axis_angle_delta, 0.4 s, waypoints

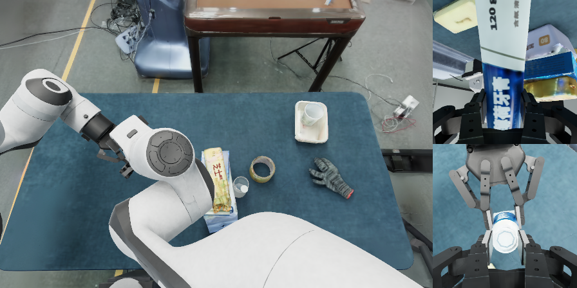R 389 158 282, 31 43 -85, 73 -68 -7, 27. L 417 197 216, -50 -69 -53, 81 -58 0, 33. Camera 164 -47 875, 40 -1 -92, -3 -100 0

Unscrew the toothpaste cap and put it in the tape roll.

right position: 0.1 -0.1 0.0; rotation: -0.31 -0.43 0.85 51.1; gripper: 0.0
left position: 0.0 0.0 0.0; rotation: -0.25 0.93 0.27 0.1; gripper: 0.0
